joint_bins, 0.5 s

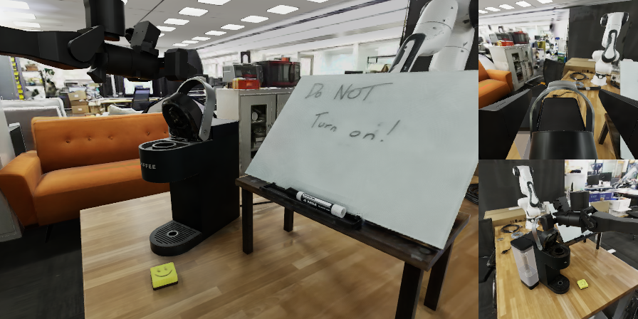R joints 11 115 110 -2 1 0, 608 119 442, 98 18 -11, 18 -98 0, 86. Camera 248 -476 416, 65 71 -28, 73 -68 -1

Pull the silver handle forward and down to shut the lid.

129 136 137 129 127 127 237
